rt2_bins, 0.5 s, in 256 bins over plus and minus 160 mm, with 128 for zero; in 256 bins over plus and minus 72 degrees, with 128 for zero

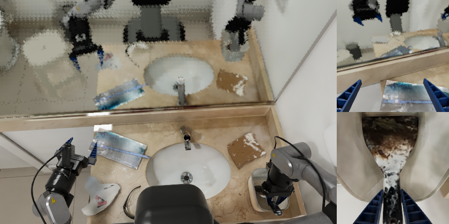R 167 -449 117, -42 2 -91, -3 -100 -1, 30. L 443 311 216, 93 -26 -26, -27 -96 -1, 101. Camera 17 -22 1259, 46 -2 -89, -6 -100 -1

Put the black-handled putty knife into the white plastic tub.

0 130 127 124 127 130 129 124 128 128 128 128 128 128 0
